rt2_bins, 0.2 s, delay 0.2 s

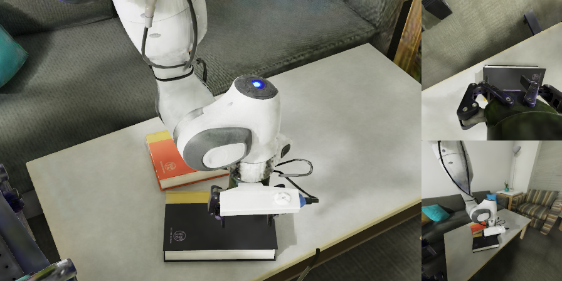R 542 -137 117, -5 -6 -100, -80 60 0, 88. Camera 122 -556 974, 43 55 -72, 79 -62 0

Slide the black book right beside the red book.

0 121 115 115 129 127 128 0
